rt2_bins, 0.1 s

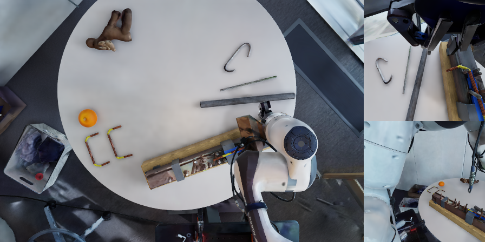R 652 -36 213, 3 -7 -100, -95 -30 0, 45. Camera 757 231 1100, -13 1 -99, 1 -100 -1

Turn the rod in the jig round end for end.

0 126 128 131 129 128 129 127
